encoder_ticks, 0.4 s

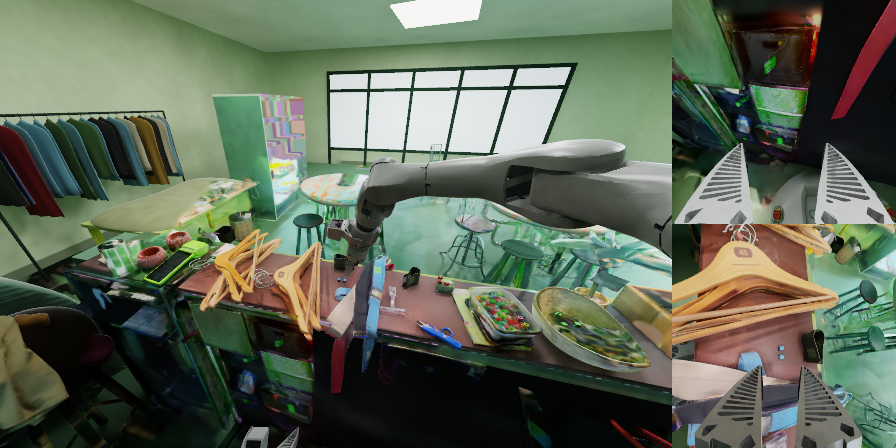R joints 23 -23 -102 -84 60 -60 13, 536 -18 103, 41 14 -90, 88 -30 35, 59. L joints 111 0 4 -96 1 6 3, 212 204 -231, 76 0 -65, -1 -100 -1, 119. Base. Camera -106 27 597, 89 0 -46, 0 -100 0
2309,1789,889,1095,2734,1361,2192,59,3315,2047,2088,952,2062,2114,2086,119,0,0,2048

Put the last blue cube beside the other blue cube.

2343,1736,917,1000,2777,1305,2161,60,3315,2047,2088,952,2062,2114,2086,119,0,0,2048
